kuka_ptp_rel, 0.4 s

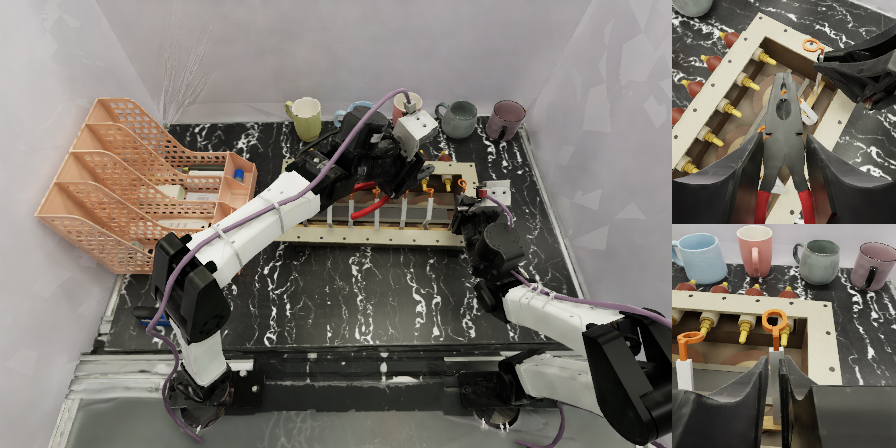R joints 19 74 20 52 19 -1, 369 -229 172, 100 2 -2, 2 -100 2, 10. L joints -43 107 101 -23 16 9, 360 -98 268, 43 -79 -44, -88 -48 -1, 31. Camera -94 31 847, 51 2 -86, 1 -100 -2

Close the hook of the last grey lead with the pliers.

R: PTP_REL {A1 4.33, A2 -2.33, A3 -6.28, A4 7.51, A5 5.30, A6 -1.74}
R: GRIP(0.0)
L: PTP_REL {A1 4.17, A2 -7.42, A3 -8.06, A4 1.09, A5 -0.05, A6 -0.58}
L: GRIP(4.1)
